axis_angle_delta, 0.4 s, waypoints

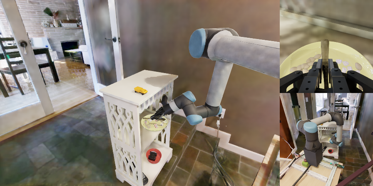R 702 21 -277, 63 46 -63, 59 -81 0, 9. Camera 148 585 278, 70 -57 -42, -64 -76 -4

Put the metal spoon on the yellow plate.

position: 0.0 0.0 -0.5; rotation: -0.37 -0.82 0.44 0.1; gripper: 0.0
